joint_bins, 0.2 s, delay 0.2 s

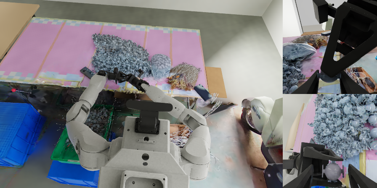R joints -46 -21 64 91 -115 -2 -32, 669 169 126, 65 65 -40, 8 -58 -81, 54. L joints 42 37 -44 -58 52 -15 83, 673 175 114, -4 -100 0, -100 4 -8, 31. Camera -165 14 1214, 54 3 -84, 9 -100 2

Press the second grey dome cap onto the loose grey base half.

130 122 126 135 127 128 130 255 118 141 129 112 129 129 126 0
